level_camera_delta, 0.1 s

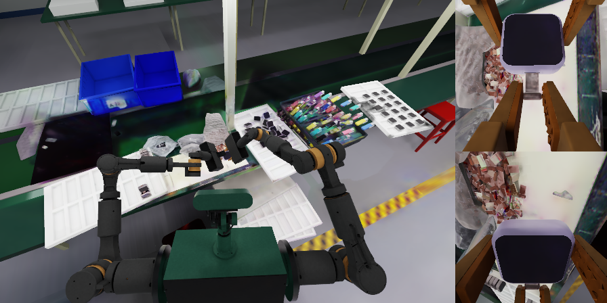R 1 887 671, -39 89 25, 38 40 -83, 47. L -45 878 646, 32 78 53, 38 40 -83, 12. Camera 1001, 0 79 62, 100 0 0

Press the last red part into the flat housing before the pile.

R499501498499500501488 L501501502500500500488
